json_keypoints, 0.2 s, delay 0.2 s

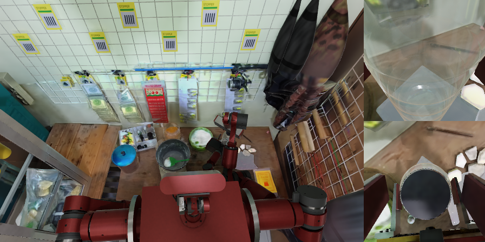R 510 -271 191, 28 -25 -93, -66 -75 0, 62. L 504 -269 97, 75 -54 -37, -59 -81 0, 92. Camera -113 20 1267, 55 -1 -83, -6 -100 -3
{"right": {"points": [475.6, -241.1, 301.7, 536.8, -240.7, 190.6, 482.4, -302.2, 190.8]}, "left": {"points": [413.6, -203.9, 141.8, 470.9, -314.3, 96.7, 536.5, -224.0, 97.0]}}

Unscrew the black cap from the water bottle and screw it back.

{"right": {"points": [475.5, -241.8, 298.2, 515.7, -264.7, 187.0, 502.5, -279.7, 187.1]}, "left": {"points": [416.6, -205.5, 142.1, 494.4, -288.0, 97.4, 519.7, -253.1, 97.7]}}
